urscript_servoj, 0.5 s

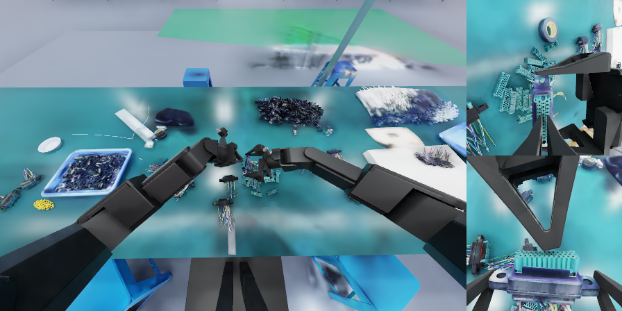R joints -29 36 60 -89 -34 37 13, 460 -35 137, 11 86 -50, 99 -12 1, 93. L joints 21 -22 -47 107 79 40 -52, 466 -3 168, 16 -71 -69, -10 -70 70, 4. Torso joints 33. Base. Camera 219 25 628, 50 0 -87, 0 -100 0
servoj([-0.5052, 0.6321, 1.0475, -1.5466, -0.5859, 0.6463, 0.2302]) # right
rq_move(17) # right
servoj([0.3642, -0.3909, -0.8191, 1.8736, 1.3738, 0.6993, -0.9115]) # left
rq_move(244) # left
set_torso([0.033])
set_base([0.000, 0.000, 0.0000])

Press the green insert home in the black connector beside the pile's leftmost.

rq_move(123) # right
servoj([0.3642, -0.3793, -0.8257, 1.8569, 1.3737, 0.6962, -0.9065]) # left
rq_move(241) # left
set_base([0.000, 0.000, 0.0001])
